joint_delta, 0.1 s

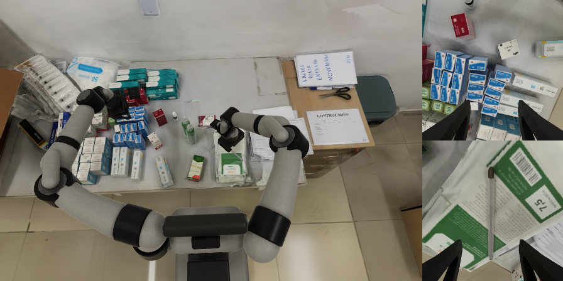R joints -94 21 -108 -81 107 54 2, 380 -107 146, -4 -6 -100, 70 -71 1, 57. L joints -80 63 -69 -84 22 23 -74, 475 326 298, 8 -25 -97, -95 -30 0, 47. Camera -41 -17 1161, 40 0 -91, -2 -100 -1

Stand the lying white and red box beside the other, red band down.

R450507493485511518476516 L500500500500500500500502
